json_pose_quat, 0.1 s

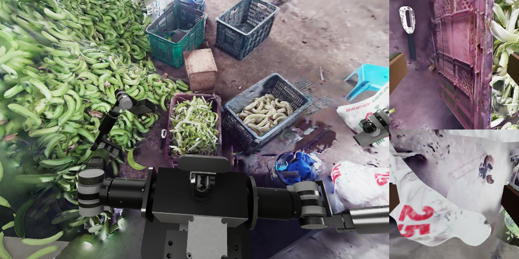R 316 -803 660, 23 -72 -66, 23 -61 75, 74. L 556 314 359, 14 -46 -88, -2 -89 46, 74. Camera -198 18 1527, 50 2 -87, 6 -100 1
{"right": {"position": [0.316, -0.803, 0.660], "rotation": [0.411, 0.897, 0.156, 0.055], "gripper": 0.074}, "left": {"position": [0.556, 0.314, 0.359], "rotation": [0.238, 0.969, 0.005, 0.072], "gripper": 0.074}}

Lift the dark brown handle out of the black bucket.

{"right": {"position": [0.346, -0.741, 0.624], "rotation": [0.382, 0.887, 0.259, -0.019]}, "left": {"rotation": [0.238, 0.969, 0.005, 0.071]}}
